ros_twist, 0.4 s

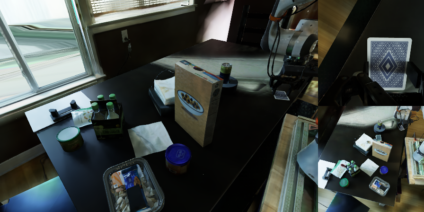R 160 -464 45, -1 1 -100, 94 35 -1, 62. Camera 193 510 545, 50 -64 -59, -80 -60 -4

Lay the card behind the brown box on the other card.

twist: {linear: {x: 0.182, y: 0.122, z: 0.122}, angular: {x: 0.00, y: 0.00, z: -0.12}}
gripper: {position: 0.062}
